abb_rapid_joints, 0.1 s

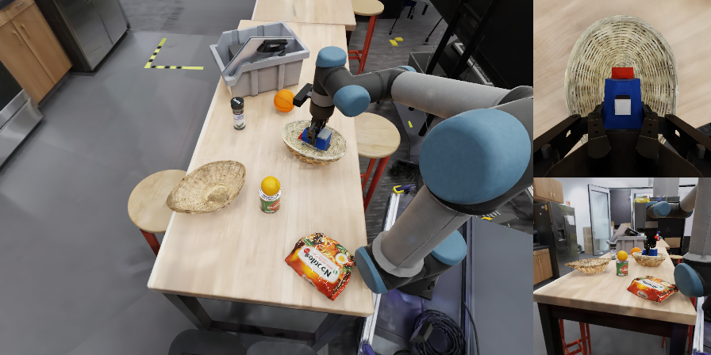R joints -231 -90 115 -115 -90 -40, 393 -268 88, 0 0 -100, -19 -98 0, 45. Camera 291 444 788, 22 -56 -80, -93 -37 0
MoveAbsJ [-230.6,-90.1,114.5,-114.6,-90.1,-39.6], vmax, fine, tool0;
g_MoveTo 45.2;

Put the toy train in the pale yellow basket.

MoveAbsJ [-230.5,-89.5,114.9,-115.2,-90.1,-39.5], vmax, fine, tool0;
g_MoveTo 5.0;
